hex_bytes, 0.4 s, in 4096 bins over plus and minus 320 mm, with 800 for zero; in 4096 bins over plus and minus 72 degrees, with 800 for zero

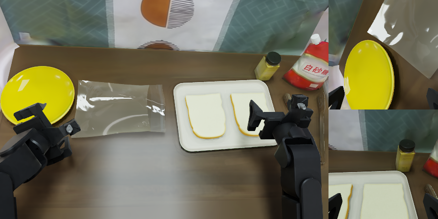R 327 619 317, -5 36 93, 100 0 5, 99. L -225 665 265, 8 65 75, 46 65 -61, 99. Camera 760, 7 90 43, 100 -8 0

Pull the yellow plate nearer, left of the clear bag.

8008008008008008000237458087C378478F8AC025
